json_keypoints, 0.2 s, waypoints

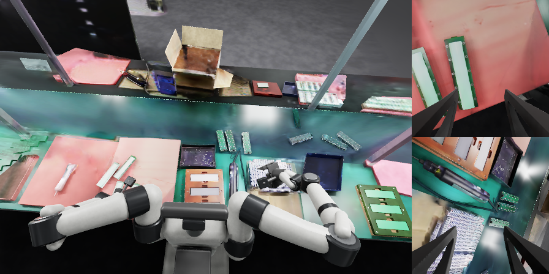R 285 -298 280, 36 48 -80, 75 36 56, 61. L 183 348 136, 35 -15 -92, -38 -93 1, 61. Camera -154 -23 1235, 56 0 -83, 4 -100 3
{"right": {"points": [241.7, -356.2, 376.0, 254.5, -312.8, 257.7, 315.1, -283.5, 302.7]}, "left": {"points": [140.7, 365.8, 247.1, 167.5, 310.0, 136.5, 198.1, 385.4, 135.8]}}

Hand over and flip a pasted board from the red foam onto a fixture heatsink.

{"right": {"points": [241.8, -356.1, 375.9, 254.0, -313.0, 257.2, 315.7, -283.2, 303.0]}, "left": {"points": [137.9, 419.3, 254.6, 173.1, 369.2, 143.6, 190.4, 449.2, 143.2]}}
